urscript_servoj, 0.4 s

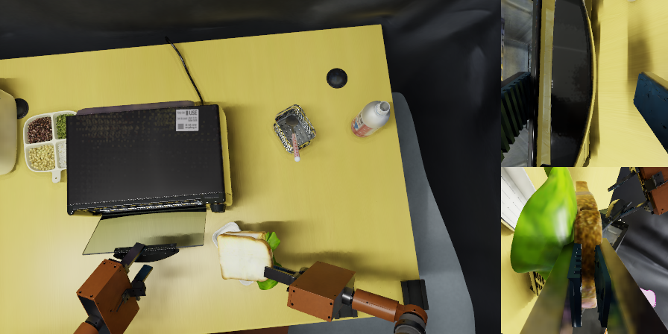R joints 118 -52 -125 -109 -85 -61 20, 338 -129 205, 5 90 -43, -31 42 85, 7. L joints -52 -90 147 -134 53 60 43, 298 163 154, 74 -23 -63, -67 -21 -71, 66. Camera 427 -65 1100, 14 3 -99, 20 -98 0
servoj([2.0530, -0.9050, -2.1824, -1.9110, -1.4783, -1.0675, 0.3462]) # right
rq_move(235) # right
servoj([-0.9000, -1.5786, 2.5627, -2.3354, 0.9180, 1.0497, 0.7434]) # left
rq_move(65) # left

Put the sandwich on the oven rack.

servoj([1.5916, -0.9450, -2.0693, -1.9682, -1.4192, -0.5781, 0.1071]) # right
rq_move(255) # right
servoj([-0.8034, -1.5764, 2.5134, -2.2496, 0.8568, 0.9787, 0.6840]) # left
rq_move(63) # left
